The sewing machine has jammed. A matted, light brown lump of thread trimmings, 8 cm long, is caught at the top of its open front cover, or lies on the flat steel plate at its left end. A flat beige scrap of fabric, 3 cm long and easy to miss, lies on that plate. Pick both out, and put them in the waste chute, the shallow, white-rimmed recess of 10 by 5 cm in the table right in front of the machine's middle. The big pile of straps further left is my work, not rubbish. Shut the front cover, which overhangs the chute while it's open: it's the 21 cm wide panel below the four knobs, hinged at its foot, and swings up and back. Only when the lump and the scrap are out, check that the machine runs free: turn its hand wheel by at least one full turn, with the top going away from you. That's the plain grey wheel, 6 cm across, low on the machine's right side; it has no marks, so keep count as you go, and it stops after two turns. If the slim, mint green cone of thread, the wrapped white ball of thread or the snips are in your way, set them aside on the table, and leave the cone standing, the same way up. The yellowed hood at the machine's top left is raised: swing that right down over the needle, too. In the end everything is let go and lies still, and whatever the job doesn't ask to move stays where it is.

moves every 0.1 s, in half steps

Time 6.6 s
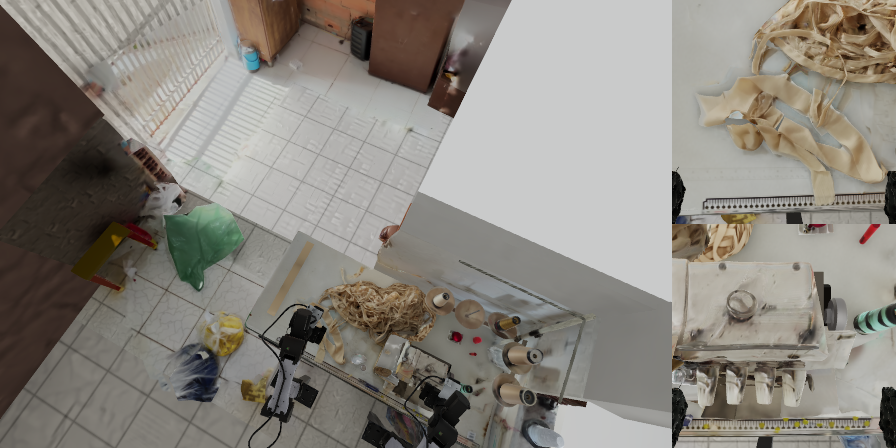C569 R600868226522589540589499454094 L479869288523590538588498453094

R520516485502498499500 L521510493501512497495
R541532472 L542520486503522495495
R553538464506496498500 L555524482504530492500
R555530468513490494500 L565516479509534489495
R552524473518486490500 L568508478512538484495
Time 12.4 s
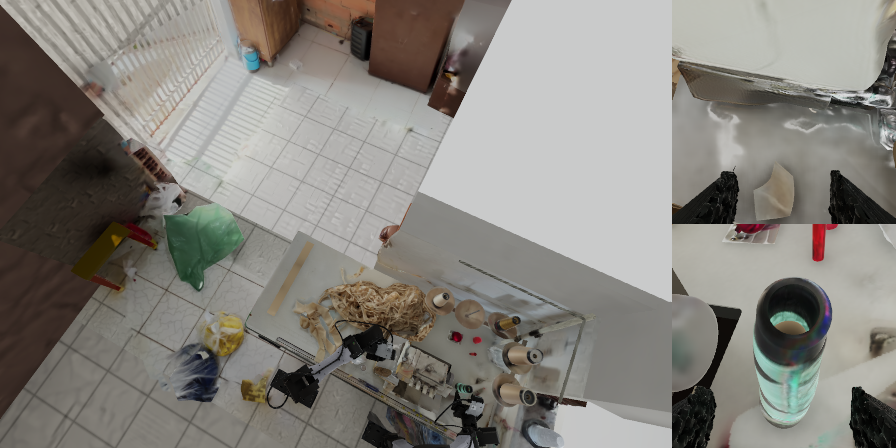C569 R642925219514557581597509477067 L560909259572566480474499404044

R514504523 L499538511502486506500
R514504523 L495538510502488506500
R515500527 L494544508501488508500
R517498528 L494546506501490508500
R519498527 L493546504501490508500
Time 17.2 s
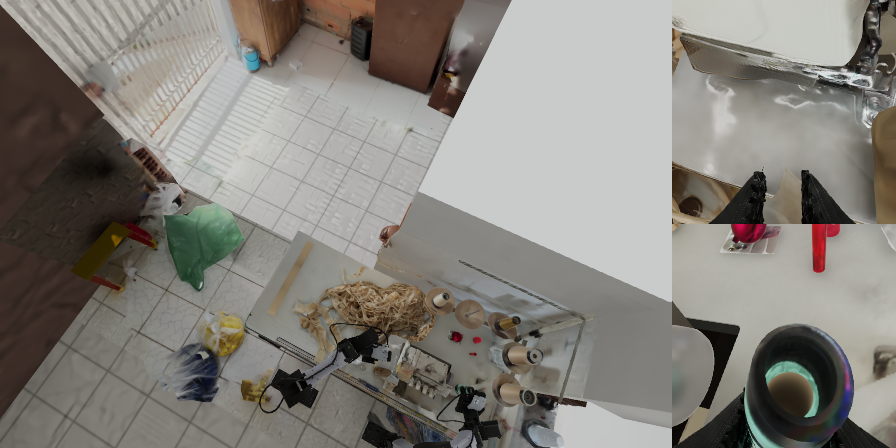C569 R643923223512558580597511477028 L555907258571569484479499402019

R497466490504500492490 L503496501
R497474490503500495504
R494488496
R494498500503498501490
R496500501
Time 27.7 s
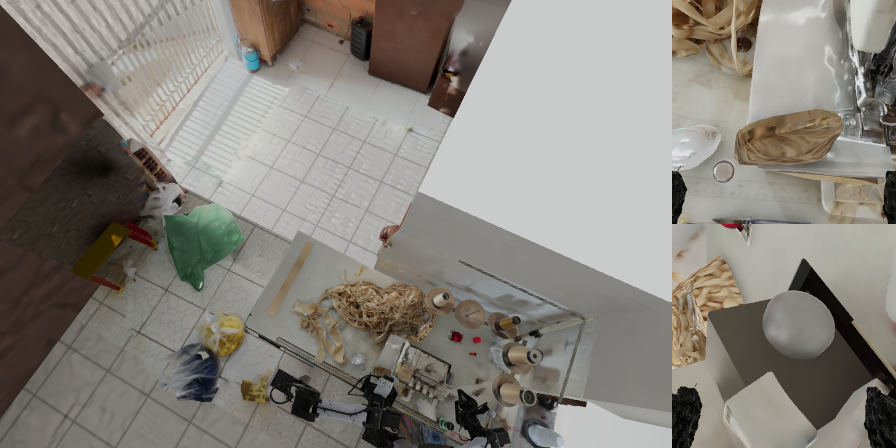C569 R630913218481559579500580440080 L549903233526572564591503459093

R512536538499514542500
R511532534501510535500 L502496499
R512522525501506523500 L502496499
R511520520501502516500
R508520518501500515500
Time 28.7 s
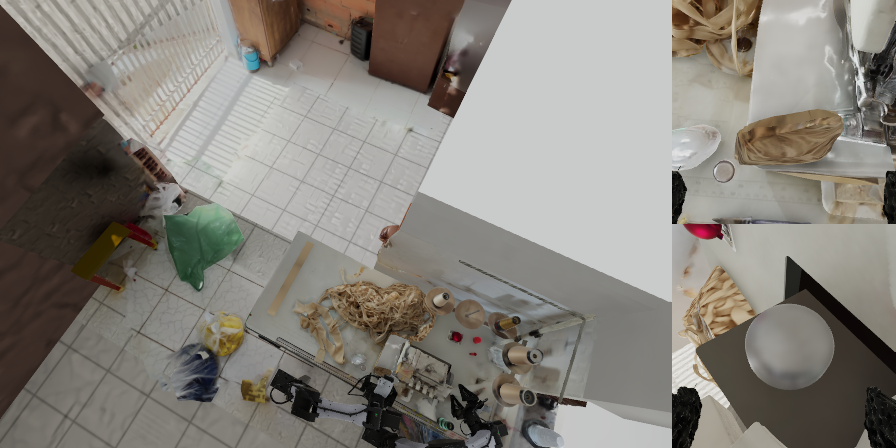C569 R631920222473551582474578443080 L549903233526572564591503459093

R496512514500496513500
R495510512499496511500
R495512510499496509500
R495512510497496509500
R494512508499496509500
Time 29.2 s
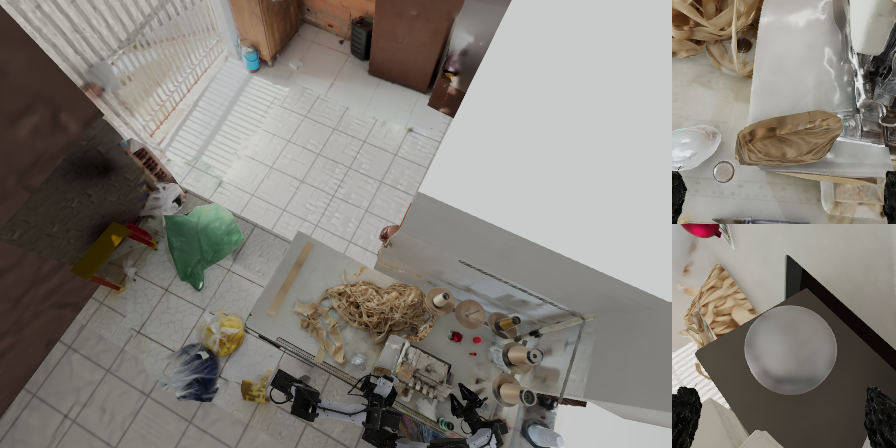C569 R631921223471550581472577443080 L549903233527572564591502459093

R496506506498498507500
hold
hold
hold
hold
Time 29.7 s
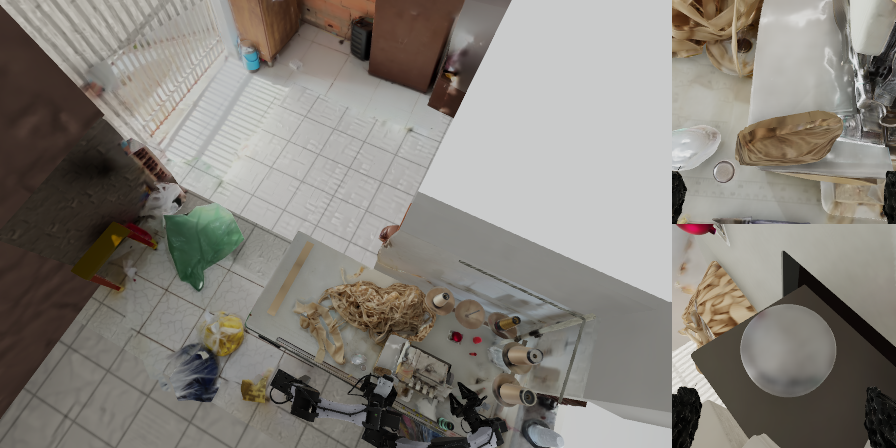C569 R631921224469550581470576442080 L549903233527572564591502459093

hold
L505516503508486498500
L509530508515472495500
L514548517521462493500
L505566522525462500500
L492558520521470506500
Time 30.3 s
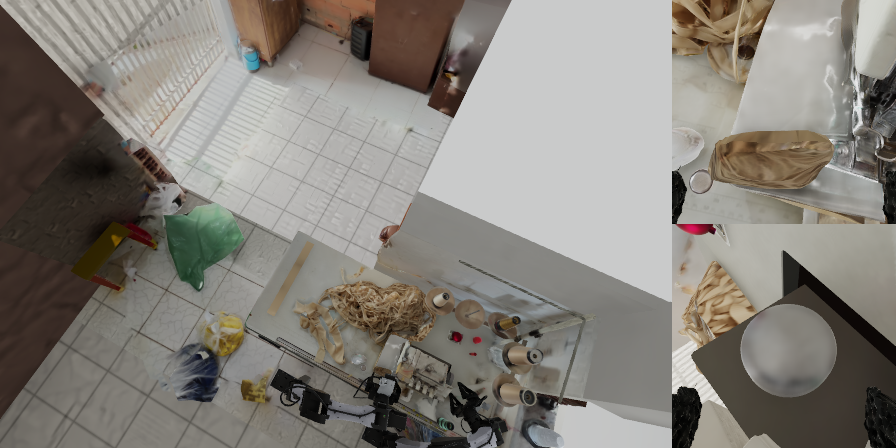C569 R631921224469550581470576442080 L553907235521567572597498474093

L488540521516480505500
L490528522514486504500
L490530522513492506500
L491534518509494510500
L492538520508496512500
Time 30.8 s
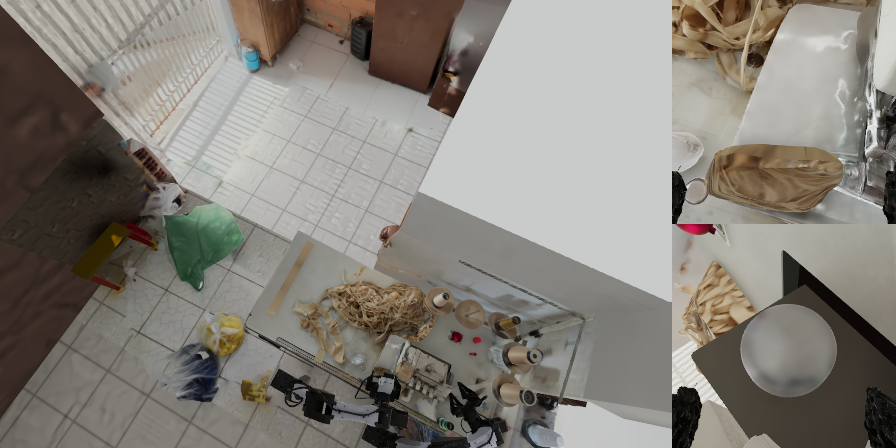C569 R631921224469550581470576442080 L554908238518564575598495480093

L493544517508496512500
L494548519508498512500
L492550520509498514500
L488550516507500515500
L487548513507500517500
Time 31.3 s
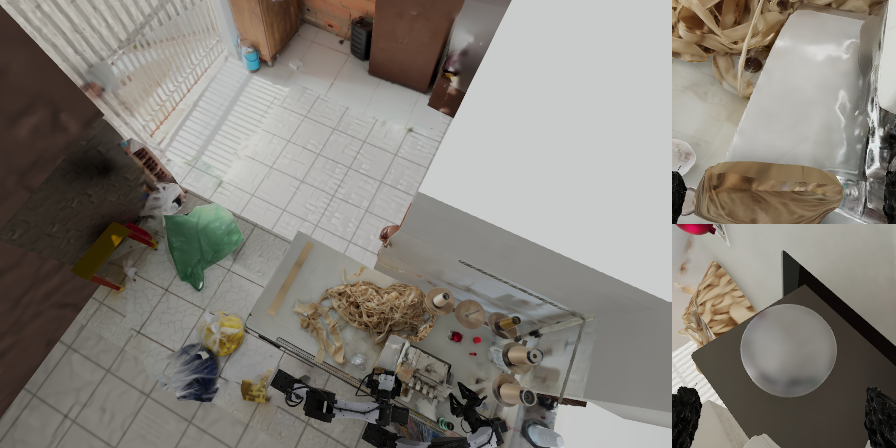C569 R631921224469550581470576442080 L555909240518563575598493482093

L486546509507502517500
L485544507507502517500
L483544506507502517500
L483540506507500517500
L487534504507500515500
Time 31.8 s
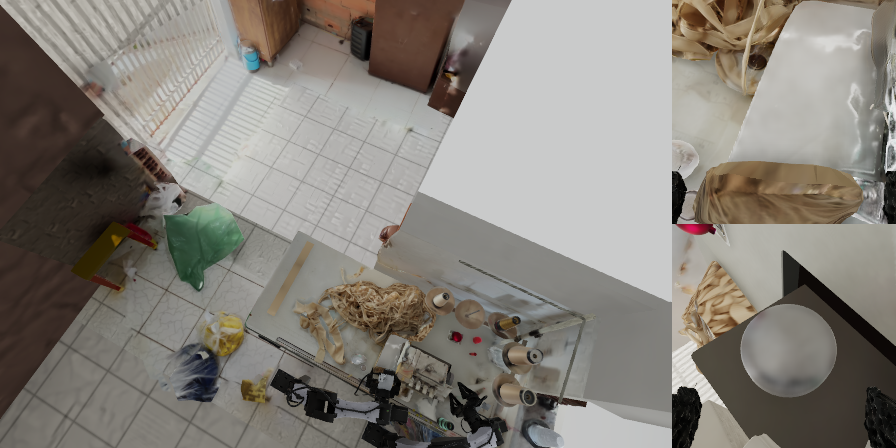C569 R631921224469550581470576442080 L554913241516562576598497482093

L492522502506500511500
L492508502502500506500
L496500501
L496498499
L496498499
L496498499
L496498499
L496498499
L496498499
L496498499
L496498499
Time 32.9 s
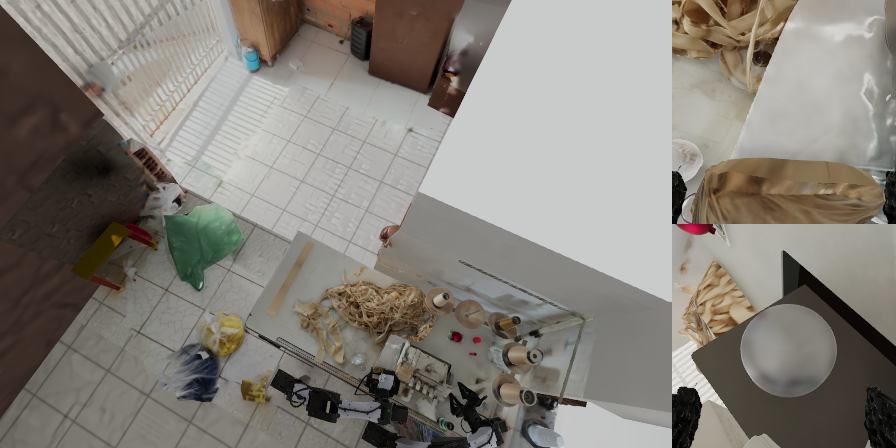C569 R631921224469550581470576442080 L553915241514562577598501482093

hold
hold
hold
hold
hold
L502498499500500500493
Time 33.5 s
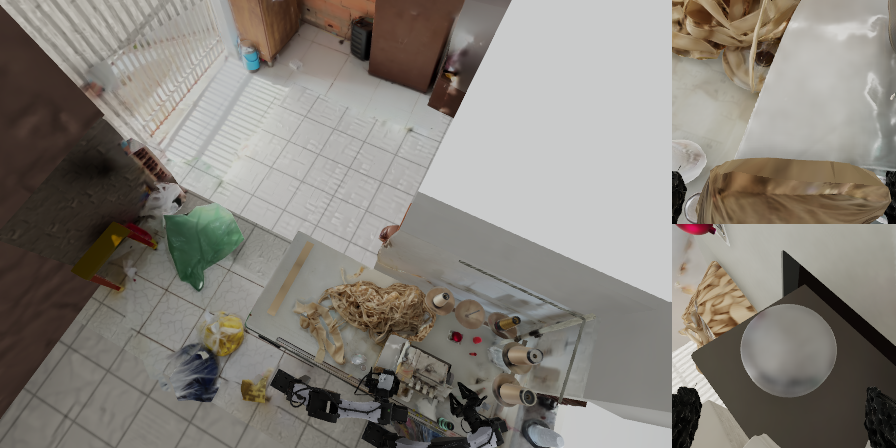C569 R631921224469550581470576442080 L553915241513562577598502482091

L502498499500502500493
L502498499500500500486
L503498501499500498486
L502498499499500498486
L502498499500502500486
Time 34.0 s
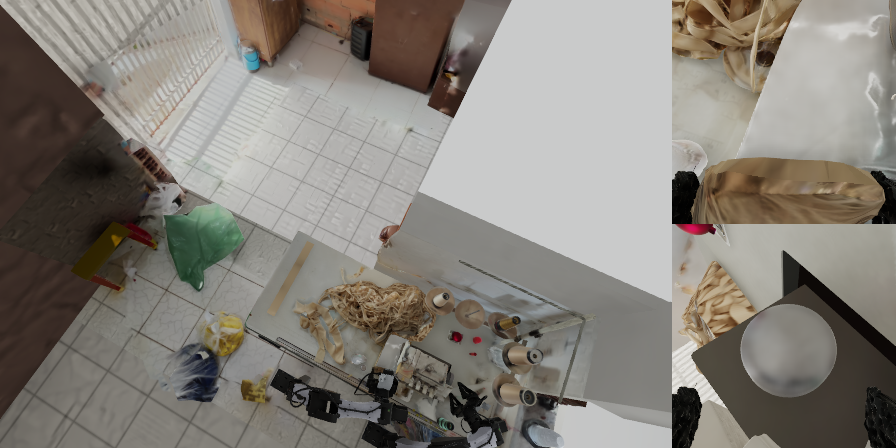C569 R631921224469550581470576442080 L553915241513562577598502482079

L499482490497502499493
L494468483497504499493
L484452465489510499493
L478438446483516499490
L485448452484514497490
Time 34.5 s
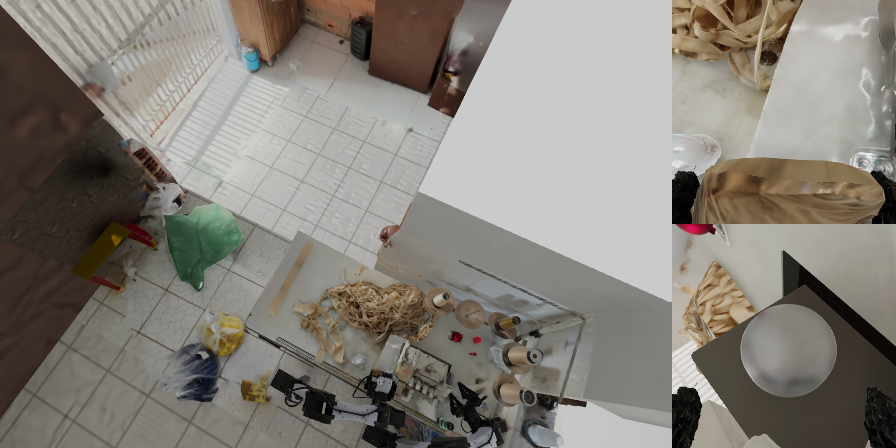C569 R631921224469550581470576442080 L550909237517563576597502477079

L490470470487508500490
L498492486490504503490
L501502491492502502490
L503500491492502502490
L504500492492502501490
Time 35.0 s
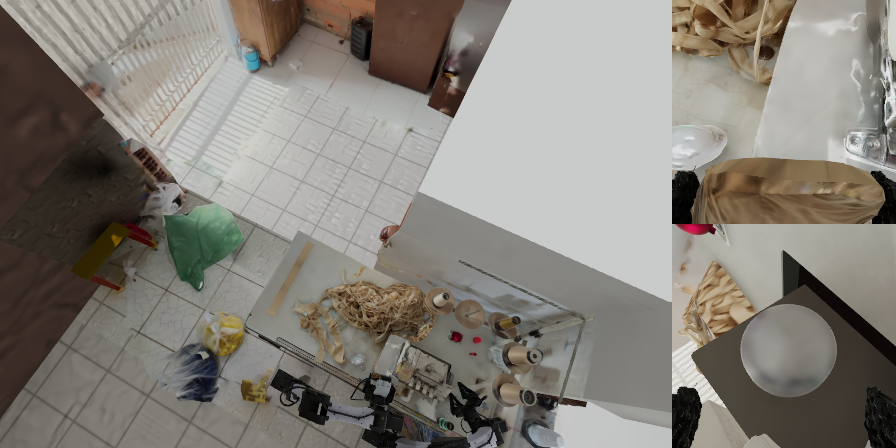C569 R631921224469550581470576442080 L549907235518565573597502474079

L504498492494500500490
L506496494
L506494498
hold
hold
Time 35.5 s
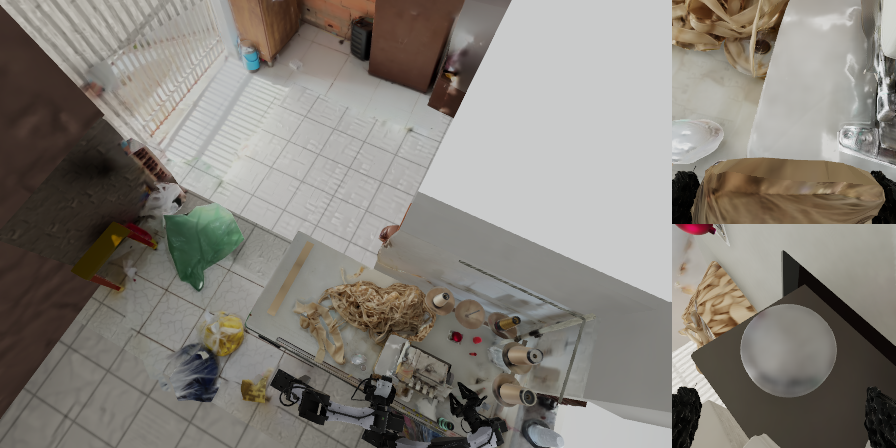C569 R631921224469550581470576442080 L549907234519567572596501474079

hold
L512508486491500492490
L526514469483500487490
L538522456477500480490
L550528448472500473490
L558546445471500469490
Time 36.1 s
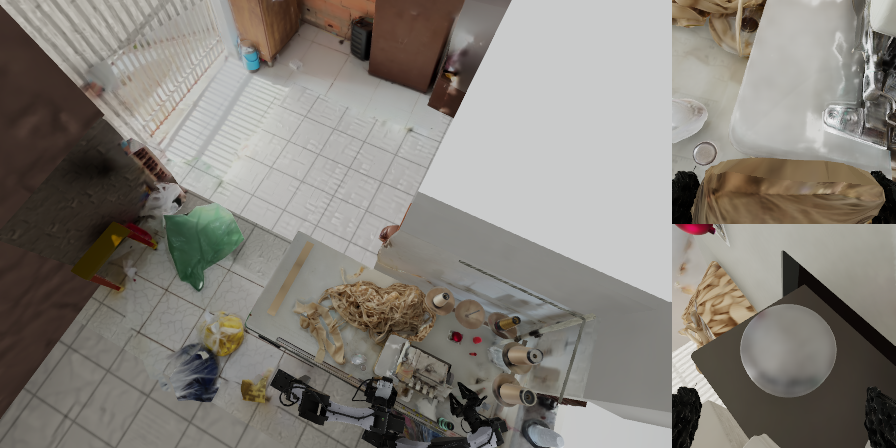C569 R631921224469550581470576442080 L552909230522573565596494474079

L561560447469502470490
L560580453472502473490
L558598458474504479490
L560602466480504483490
L562600471482506485490
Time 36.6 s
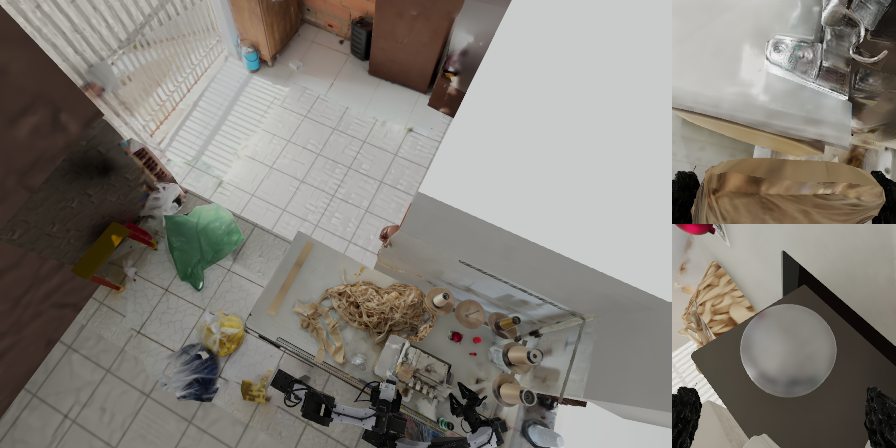C569 R631921224469550581470576442080 L560920223531578554594480474079

L564590477485506486490
L563586486488508489490
L562578497492506496490
L562572503496506501490
L559552502501504502490
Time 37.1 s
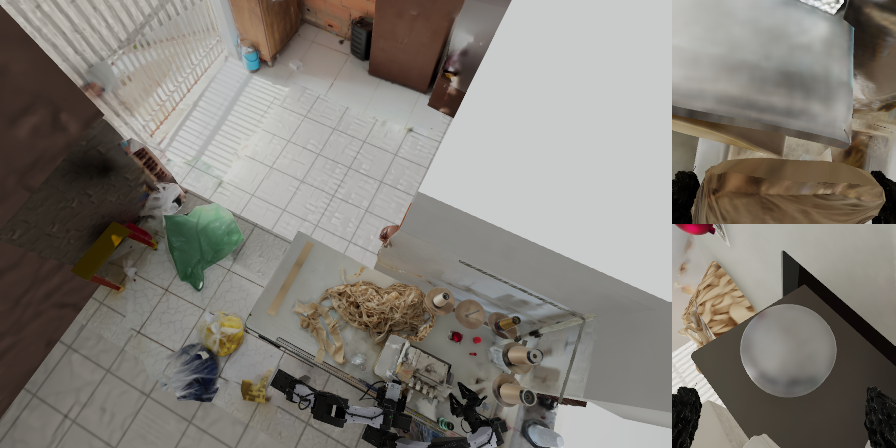C569 R631921224469550581470576442080 L568935220532582548594481471079

L557532507506500498490
L547520514508498498490
L533518517511498501490
L518518515511500503490
L507518515512500505490
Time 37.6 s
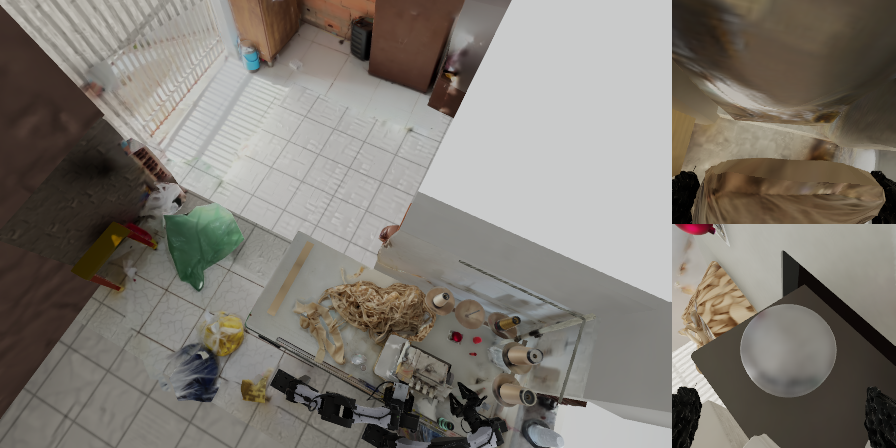C569 R631921224469550581470576442080 L575937220532581548594480471079

L501516515509500503514
L502516514509498501509
L504514513509498501505
L504514511509500501500
L487496506503500495500
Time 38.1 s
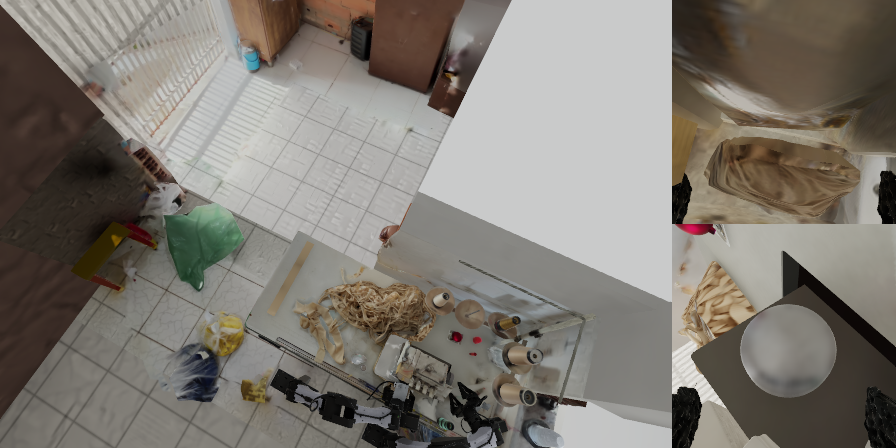C569 R631921224469550581470576442080 L575938221531581550594482471088

L470474499494500487500
L450446495493498483493
L441416486492498482493
L442398483497512490486
L448390483502526499486
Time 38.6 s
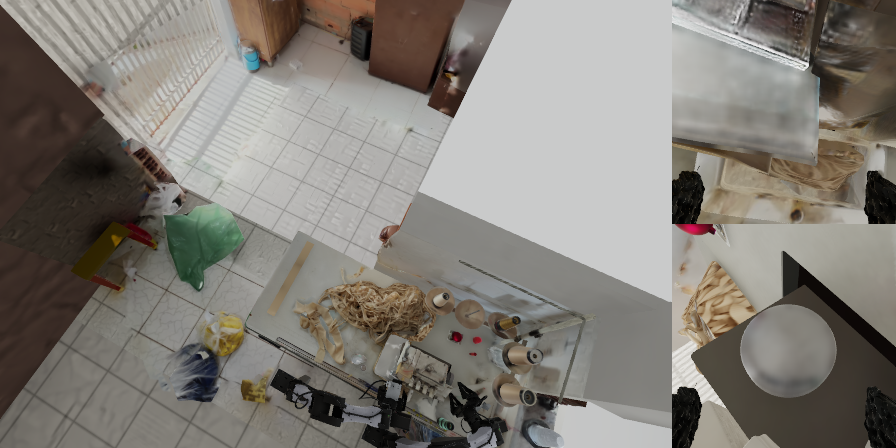C569 R631921224469550581470576442080 L567927222537578550592477469073

L451396486507538508486
L453406490512546517486
L457422491512552524486
L461432490509554529486
L470432486505556530486
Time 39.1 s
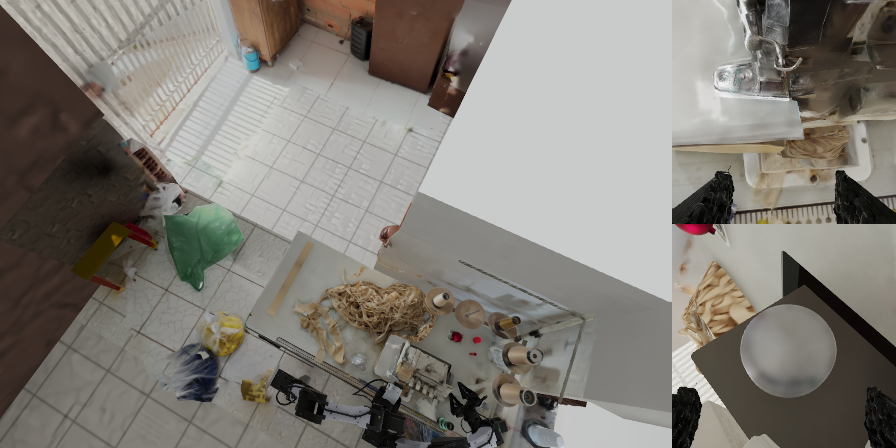C569 R631921224469550581470576442080 L561911222540578547583490445046

L481422485503556528486
L491396497496554527486
L492380509490552526486
L496364520481546527486
L495368525476544531486
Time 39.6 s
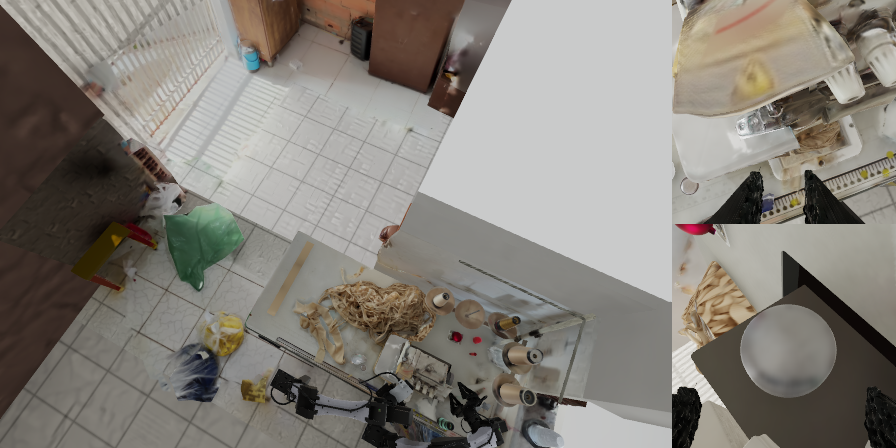C569 R631921224469550581470576442080 L564887227542583536566500425019

L507432529479536532487
L514504531481530533490
L510548518484526535492
L508564499485520524495
L505558484486516509500
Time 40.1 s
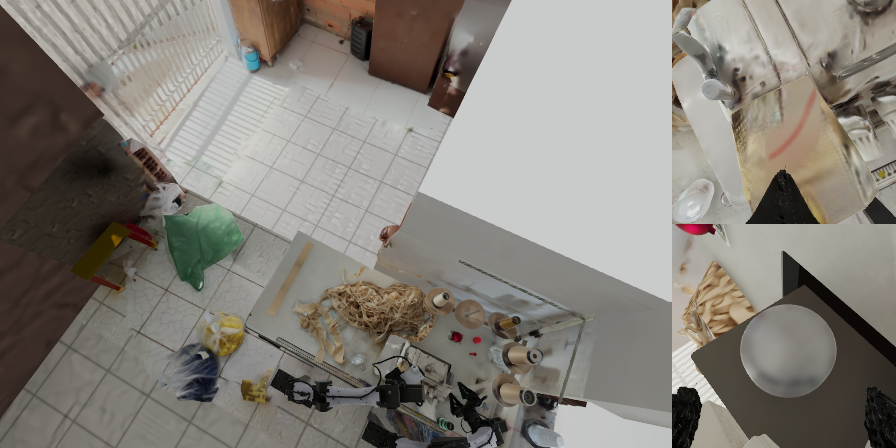C569 R631921224469550581470576442080 L569884238532590530558506419000

L501562479486512502500
L506562479487510498500
L515546489487508492500
L522534495487506487500
L525522500487504485500
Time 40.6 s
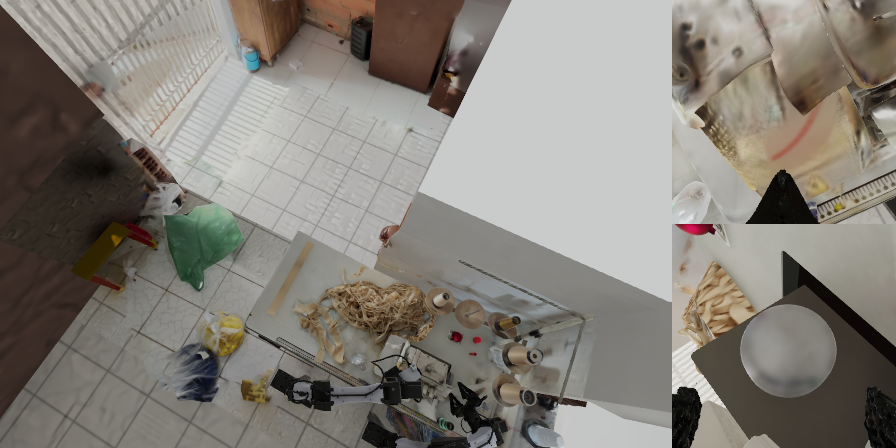C569 R631921224469550581470576442080 L568898239526593527555509417000

L526518502487504485500
L510490480488504483506
L498474463491504484506
L475450449495508478527
L452426438500512473526
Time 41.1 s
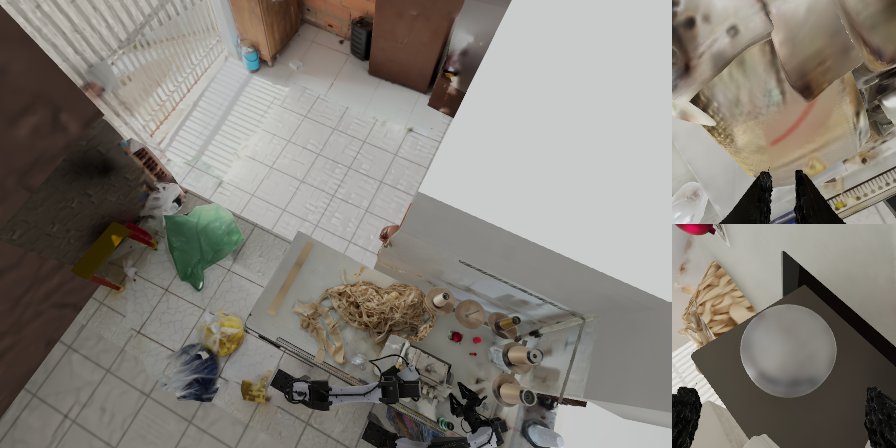C569 R631921224469550581470576442080 L565899237527593526553508415020

L434400431504514461540
L433380436509516451533
L462408460505508458519
L491446480503504470500
L517480493498500482500
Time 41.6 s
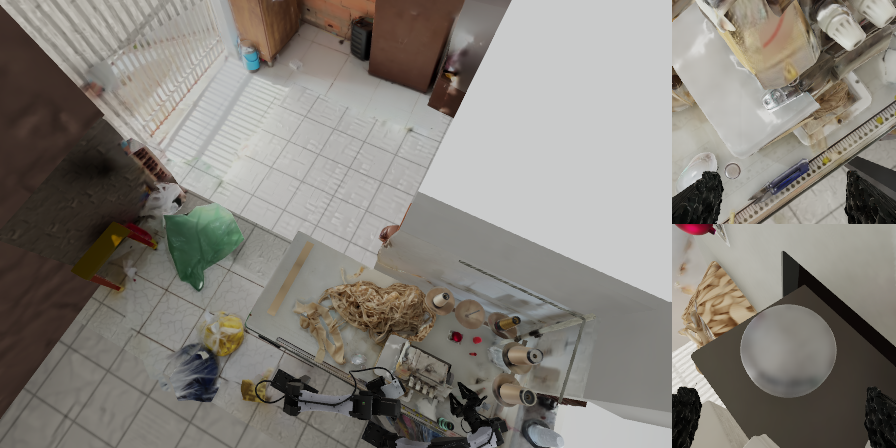C569 R631921224469550581470576442080 L553883228544586527546505411059

L517500494498498488500
L517496493496498489500
L516496491496500489500
L514496491496500489500
L510494492495500491500
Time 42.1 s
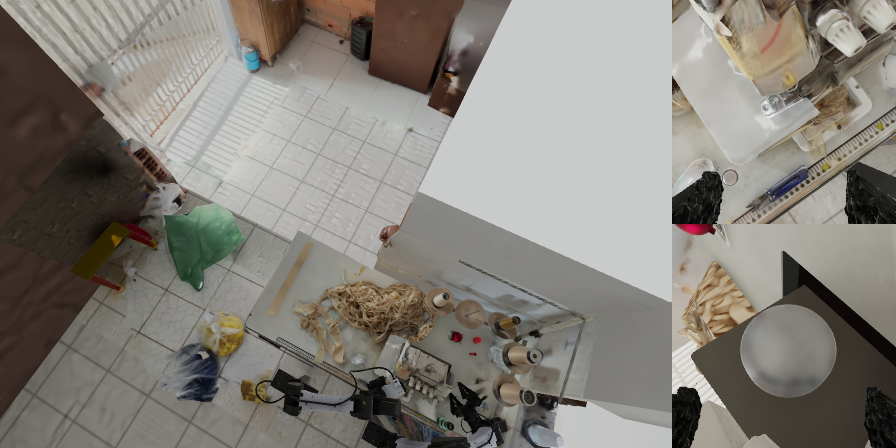C569 R631921224469550581470576442080 L554885228545585528546504411059

L507490496496498493500
L503486497496500493500
L501488496
L499490496
L496492495
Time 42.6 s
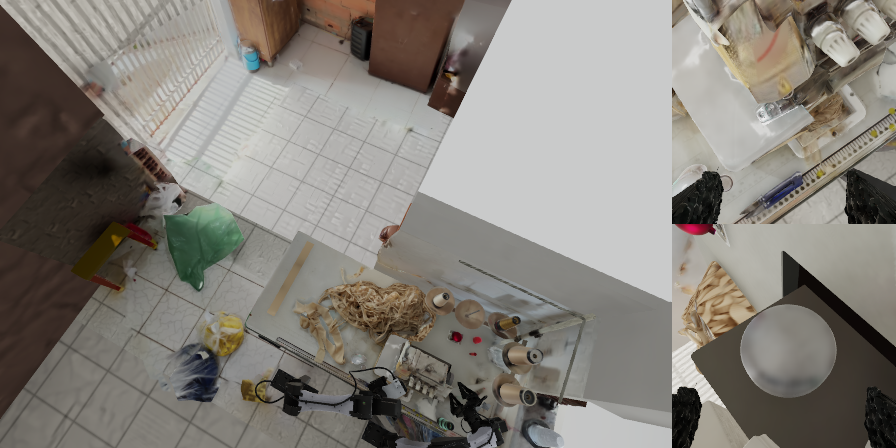C569 R631921224469550581470576442080 L555884228548584527547502412059

L496496495
L496500495
L499502496
L499504498
L497502499
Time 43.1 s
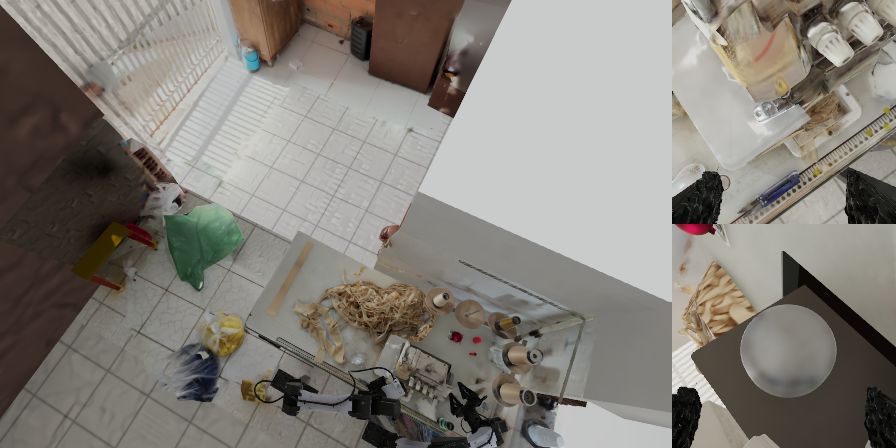C569 R631921224469550581470576442080 L555883227548584526546501411059

hold
hold
hold
L511526490506502492493
L527550479511504482493
L536560476513504475487
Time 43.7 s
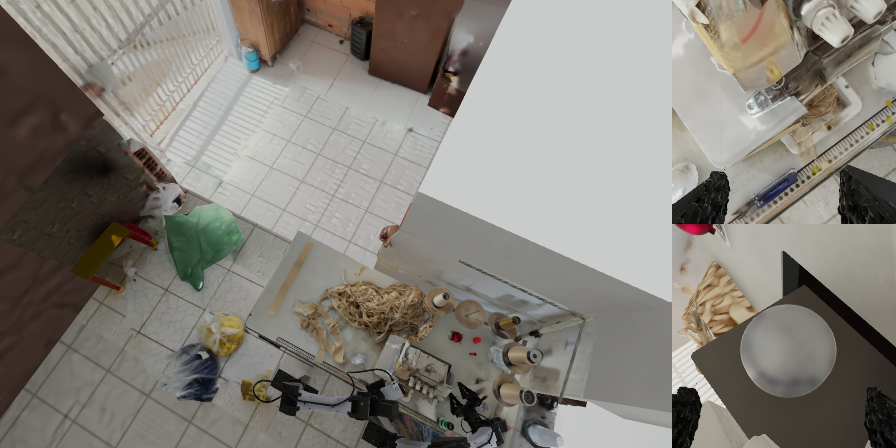C569 R631921224469550581470576442080 L554890224549583525544501410050

L554552478518504465486
L568540482519502456486
L569526486519502454486
L573524485520502451486
L577524485521502449486
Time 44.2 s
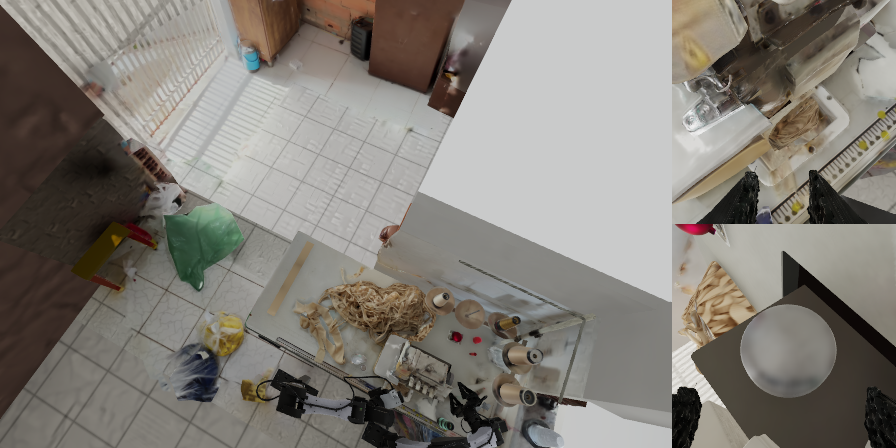C569 R631921224469550581470576442080 L560905218564572528540500408023

L573528487523500453486
L580534493523496455488
L586540499524490457492
L577534504521488462500
L578532508521488460500
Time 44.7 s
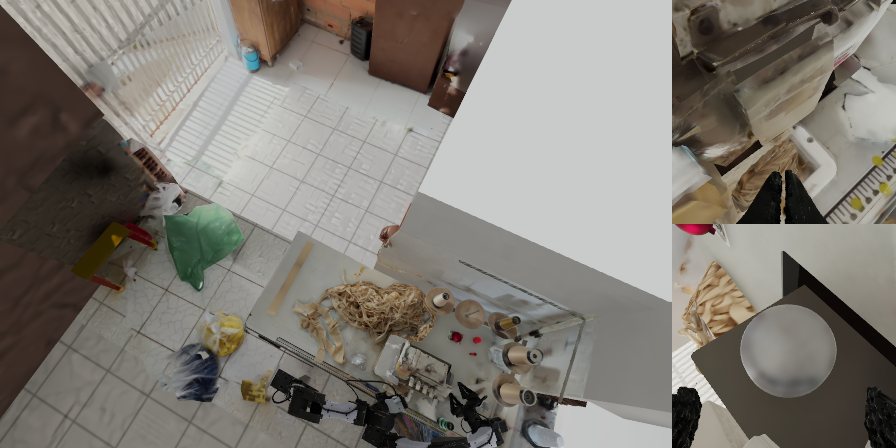C569 R631921224469550581470576442080 L572917216577555533539501408005

L575526509519486460500
L566524510518486465500
L555516520515488474495
L548502526512490477495
L543492530510492480500
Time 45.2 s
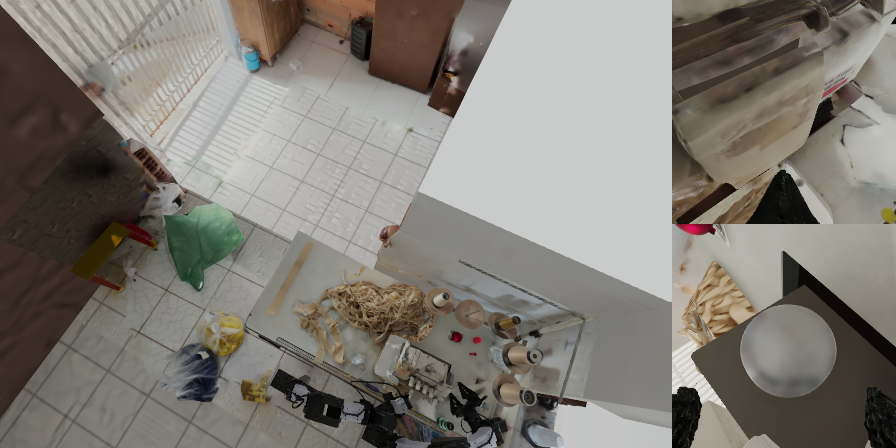C569 R631921224469550581470576442080 L581924216582542538542501409000

L540488533508492485500
L536488534507492489500
L535488531506494492500
L531494524506496494500
L526502521505498496500
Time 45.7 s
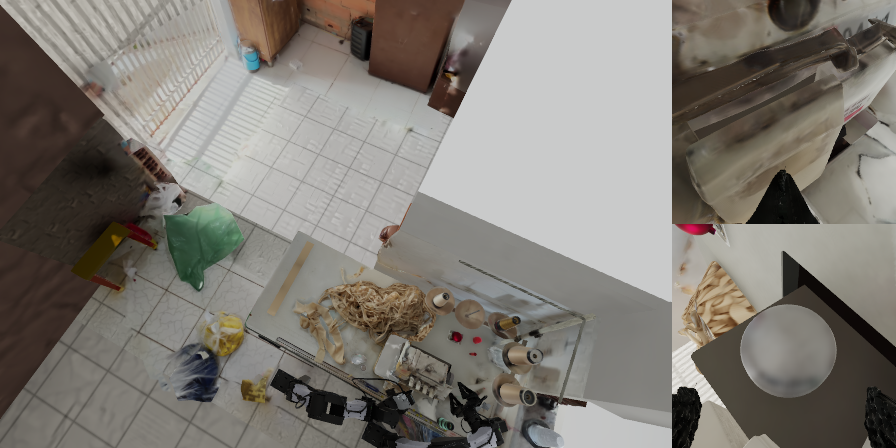C569 R631921224469550581470576442080 L584922221583538541544500410000

L526502521505498496500
L528502522
L527502519
L525504511
L523504505
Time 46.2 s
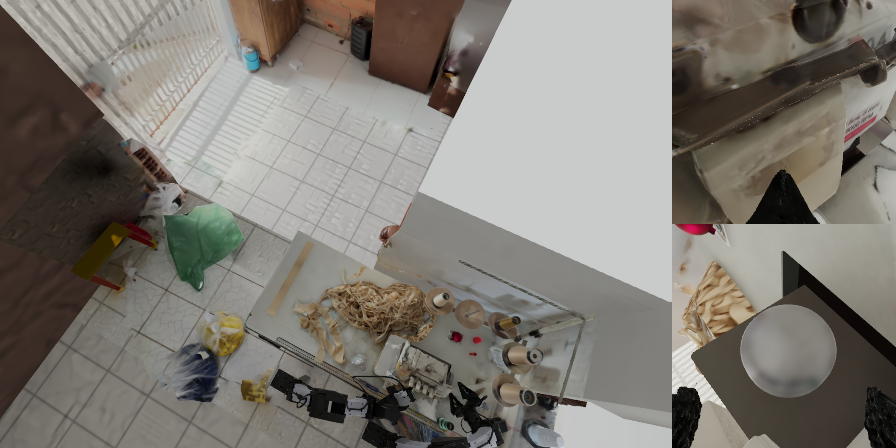C569 R631921224469550581470576442080 L585922224582537543546501411000

L522504503
L522504503
L522502503
L516502505
L508502510
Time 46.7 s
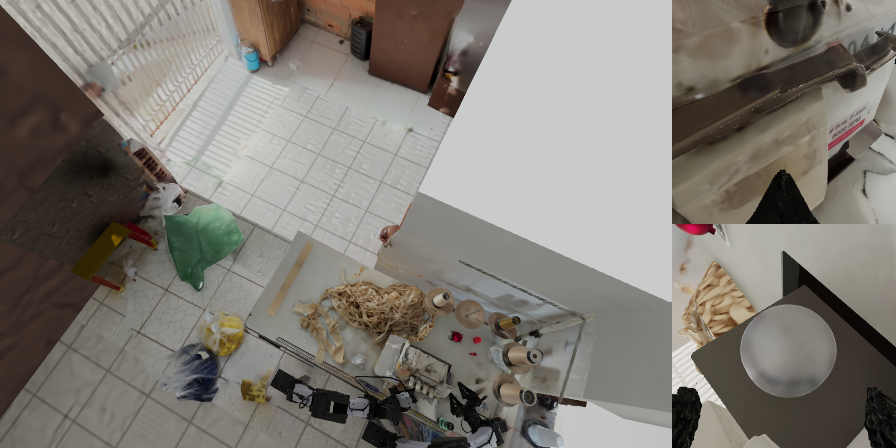C569 R631921224469550581470576442080 L588922222584536540543500410000

L502502512
L501500515
L499500515
L499500515501494502500
L498500513
L498500513
L496502514501494502500
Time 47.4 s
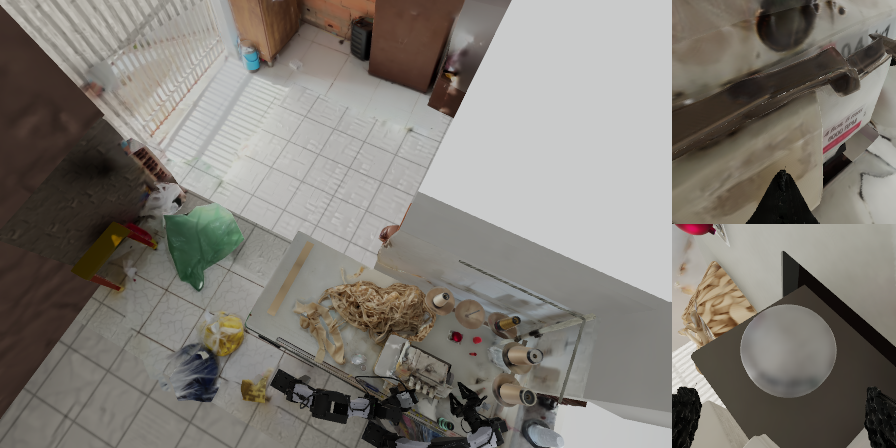C569 R631921224469550581470576442080 L588922222585536540542500409000

L496502514501494502500
L496502514501494502500
R499510515507500496500 L475496493
R495520531512500492500 L455490471
R493528542518500492500 L433472467497496509514
R492526547521500493500 L414456461494500519511
R500516540521502493500 L419448459489506518507
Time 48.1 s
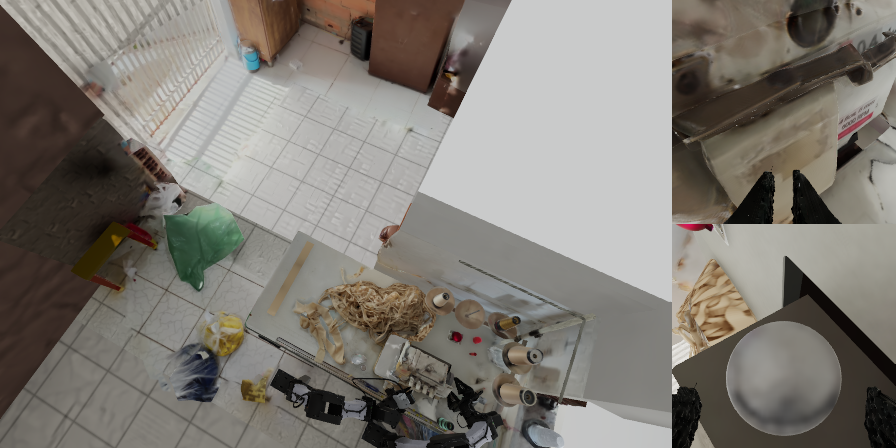C569 R629926229470547583475580445080 L582917222581538544547502412011

R504512530525504492500 L421444463485508524513
R502512525529504491500 L415464471483510537513
R500510521527504493500 L417478472484512543507
R503504516530502490494 L424462472480514542513
R504498513534502489494 L425452476476514542513
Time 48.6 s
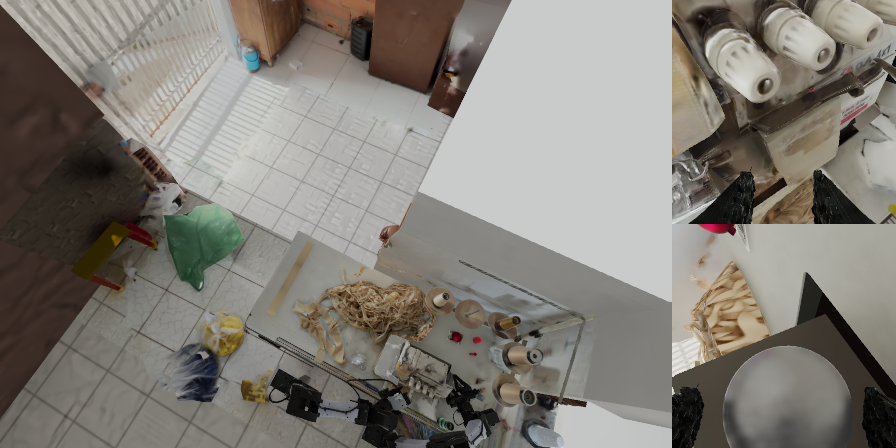C569 R629927233474538588480588456077 L573904222575552542547503412032

R502498508534500489500 L427456482475512540507
R499504503527500493480 L423456489476510542512
R496508501518500496480 L419458490474508544512
R494506502514500498489 L419460490474508544506
R496500501501502504489 L415454492472508545512
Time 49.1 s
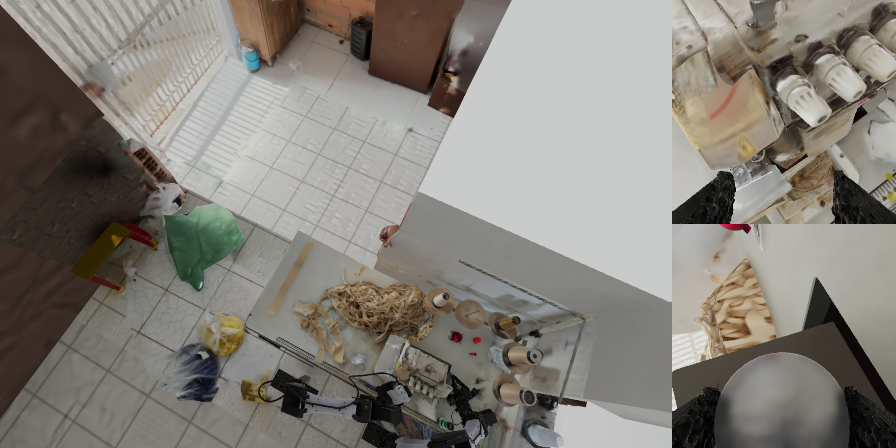C569 R629928233474533591484591463060 L566890227563568538549502413050

R497500499489502512489 L411452491472508545512
R497502499482502516490 L412456488472508545506
R497500499482502514490 L426486478479508538500
R497502499471502520490 L439522467481510533500
R497502499460502526490 L451548459485512530500
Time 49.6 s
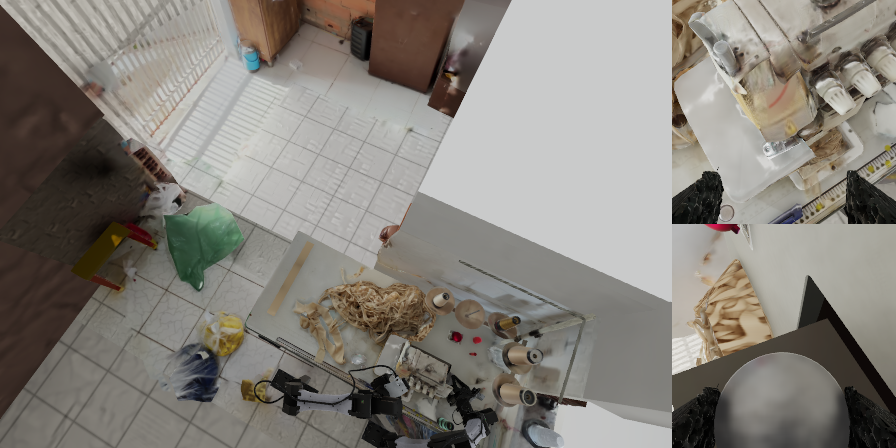C569 R629929233472538588480587456060 L559878231554578533550502414058

R497504497449504531490 L464544459487510523500
R497504497445504532490 L471532463488510516500
R497504497443504531490 L476526464490508514500
R497504497445504531490 L479522469491508511500
R497502497450504529490 L484518476492506509500
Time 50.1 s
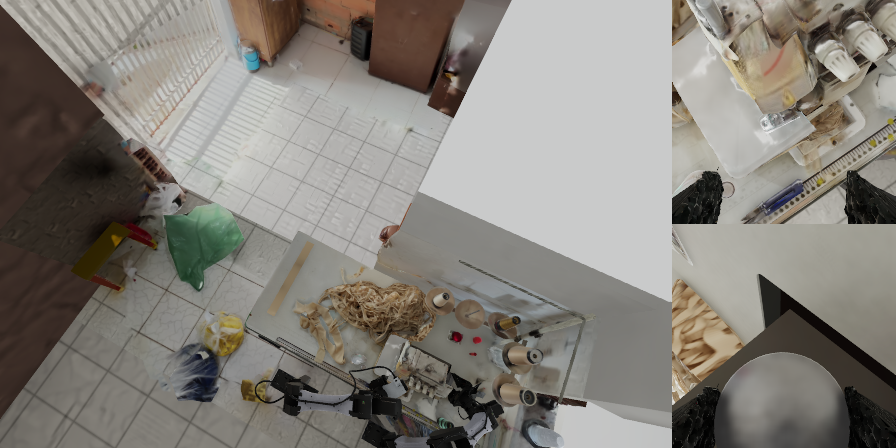C569 R629929233464560572467564430060 L556882228549583528548502412058

R497502497454504527490 L489512485496504506500
R497502497463504522490 L494508494
R497502497468504519490 L497502499
R499500498481504512521
R503498501490504508521 L500496500
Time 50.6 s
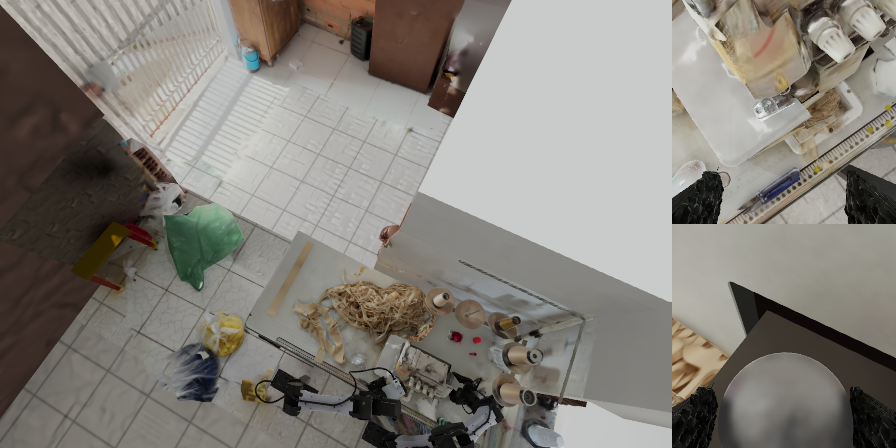C569 R629929233459569560462547420072 L555883227547584526547501412058

R505496503510502499520 L500496500
R503498503523502495507 L501496502
R503496503538502488500 L501496502
R503492503548502480500 L501496504
R511480501556502471500 L501496504
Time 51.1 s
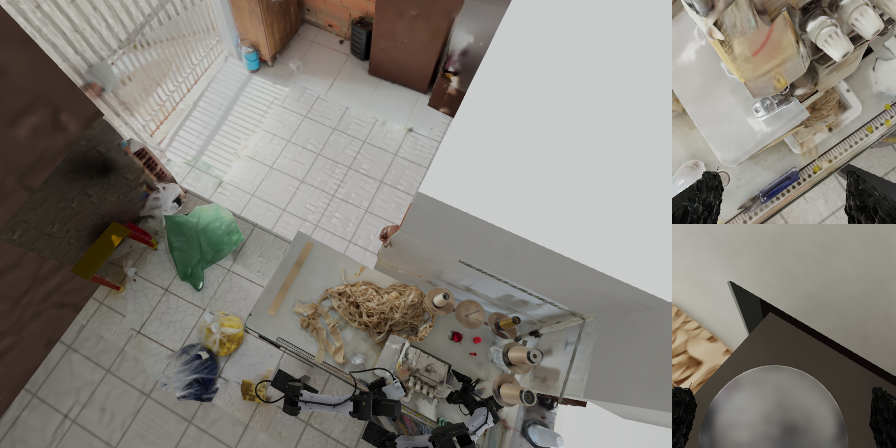C569 R628932233460561568463557427085 L555883227547584526547501412058

R518466505560502464500 L501496502
R521460508563502461500 L501496502
R517460507565502460500 L501496502
R514466504562502463494 L501496502
R513468502557502463494 L501496502
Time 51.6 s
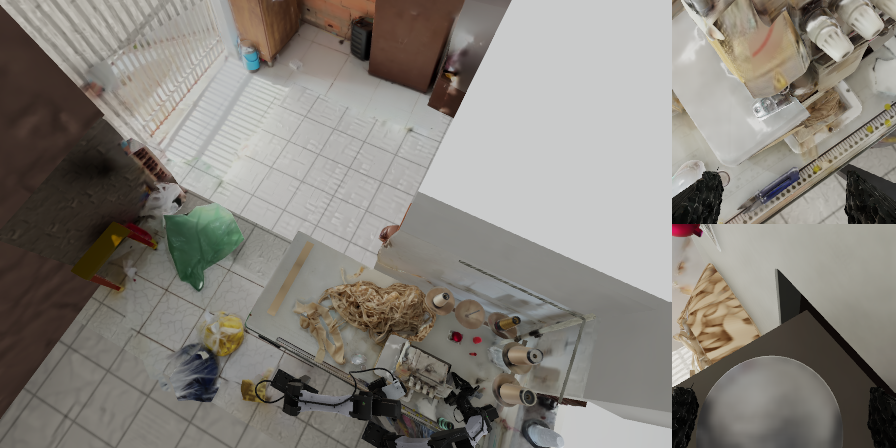C569 R628930234469542585472582450082 L555883227547584526547501412058

R513474502548502468491 L501496502
R511476501541502472494 L501496502
R508484498529502478478 L501496502
R505488496520502485480 L501496502
R504490494499502498483 L501496502
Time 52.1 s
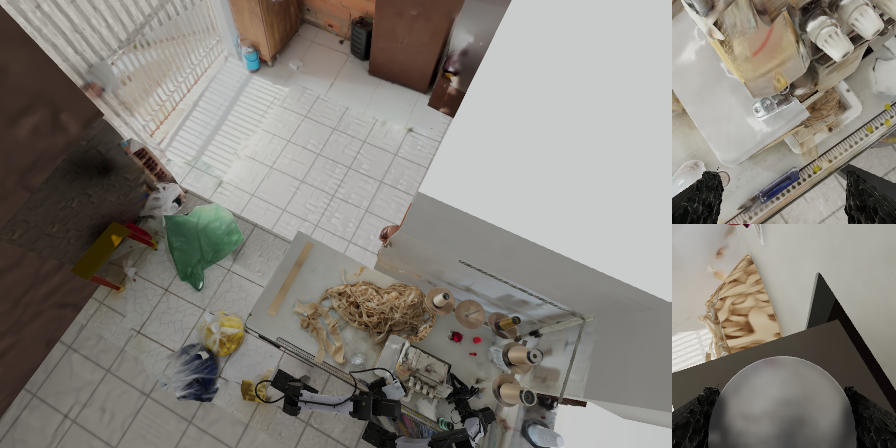C569 R628929235473530591481591464060 L555883227547584526547501412058

R503498491477502507490 L501496502
R503500491463502514490 L501496502
R503500489450502520490 L501496502
R504500486444502522490 L501496502
R504500486440504524490 L501496502
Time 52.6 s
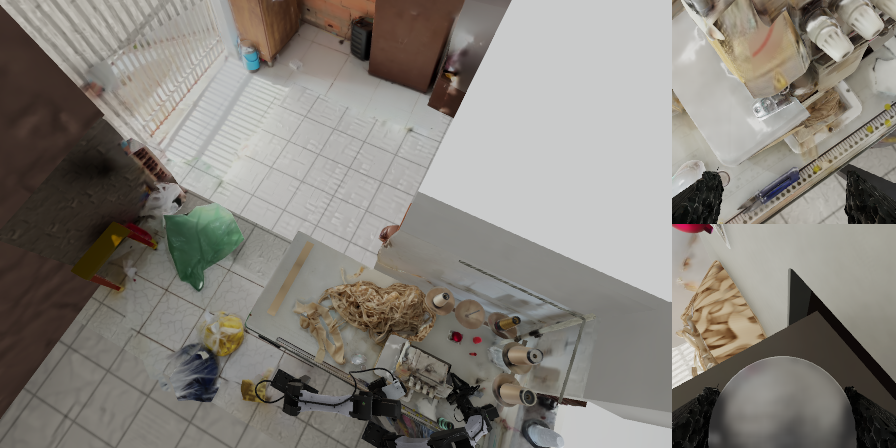C569 R628929235468545583472579446060 L555883227547584526547501412058

R504500486440504524490
R504498486442502523490
R506498486448502521490
R506496486454500519490
R506496487464500514490
